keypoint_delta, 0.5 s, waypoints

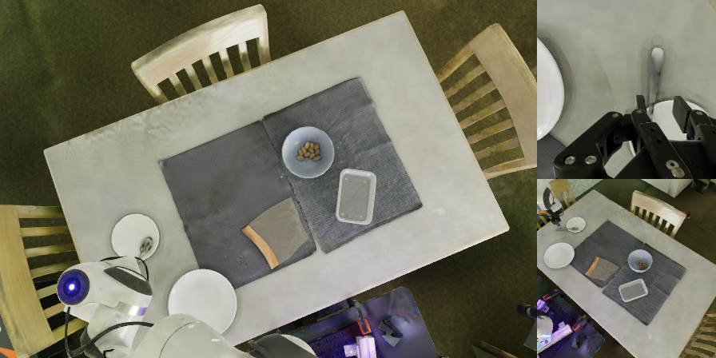R -390 1204 -90, -3 100 -2, -91 -2 40, 35. Camera 1294, 0 99 14, 100 0 0

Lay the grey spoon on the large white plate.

R491513507503498506511501502
